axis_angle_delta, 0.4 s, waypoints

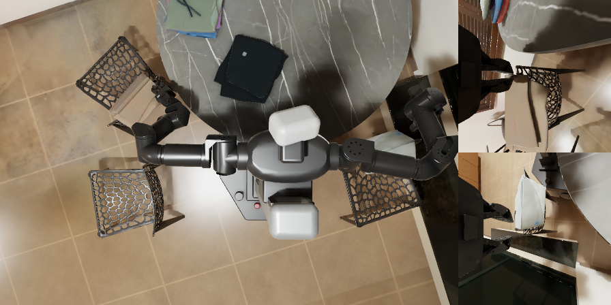R 118 -659 118, -34 -21 -92, 40 -91 6, 37. L 337 585 24, 47 49 -74, -72 69 0, 10. Camera 37 180 2004, -2 2 -100, 0 -100 -2

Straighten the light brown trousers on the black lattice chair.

right position: 0.0 0.0 0.0; rotation: 0.80 -0.25 0.54 0.3; gripper: 3.8
left position: -0.8 -0.7 -2.6; rotation: 0.71 -0.64 0.31 4.3; gripper: 0.0
